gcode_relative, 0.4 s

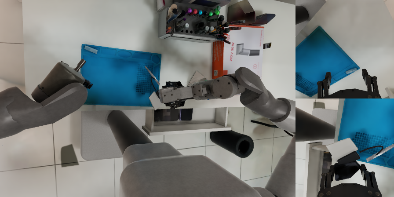R 228 -82 248, -20 29 -93, 97 19 -15, 61. L 289 235 254, 8 -6 -99, 59 80 -1, 72. Camera 294 207 892, -11 -31 -94, 5 -95 31

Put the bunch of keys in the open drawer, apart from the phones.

T1 G91 G1 X-41.9 Y-75.3 Z34.5 A0.0 B14.5 C-24.7 S19.5
T2 G91 G1 X0.0 Y0.0 Z0.0 A0.0 B0.0 C0.0 S72.4
